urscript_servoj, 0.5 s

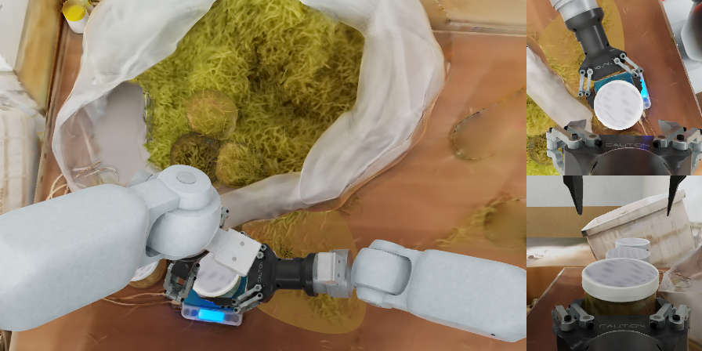R joints -151 -45 78 110 63 26 -16, 314 89 83, -3 96 -27, 100 3 1, 85. L joints 81 74 -65 -122 -77 24 46, 314 84 195, 0 -1 -100, -94 34 0, 101. Camera 133 -27 1250, 29 3 -96, 10 -100 0
servoj([-2.6343, -0.7800, 1.3667, 1.9227, 1.1042, 0.4456, -0.2854]) # right
rq_move(41) # right
servoj([1.4152, 1.2876, -1.1304, -2.1236, -1.3453, 0.4192, 0.8075]) # left
rq_move(1) # left

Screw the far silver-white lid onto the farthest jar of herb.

servoj([-2.6304, -0.7820, 1.3619, 1.9229, 1.1056, 0.4479, -0.2843]) # right
rq_move(146) # right
servoj([1.4787, 1.3151, -1.1382, -2.1289, -1.3601, 0.4328, 0.7317]) # left
rq_move(0) # left
